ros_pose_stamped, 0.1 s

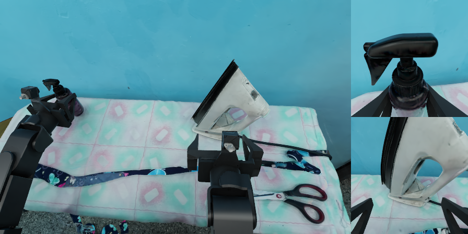R 449 -213 128, 95 2 -32, 2 -100 0, 99. L 592 233 86, 98 -12 -19, -12 -99 1, 43. Camera 239 -159 560, 52 10 -85, 8 -99 -7
right_pose: {position: {x: 0.4486, y: -0.2128, z: 0.1282}, orientation: {x: -0.812, y: -0.010, z: -0.584, w: 0.007}}
right_gripper: {position: 0.0990}
left_pose: {position: {x: 0.5916, y: 0.2329, z: 0.0858}, orientation: {x: 0.769, y: -0.043, z: 0.636, w: 0.042}}
left_gripper: {position: 0.0427}

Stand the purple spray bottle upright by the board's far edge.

right_pose: {position: {x: 0.4486, y: -0.2129, z: 0.1282}, orientation: {x: -0.812, y: -0.010, z: -0.584, w: 0.007}}
left_pose: {position: {x: 0.5906, y: 0.2370, z: 0.0765}, orientation: {x: 0.775, y: -0.042, z: 0.629, w: 0.037}}
left_gripper: {position: 0.0358}
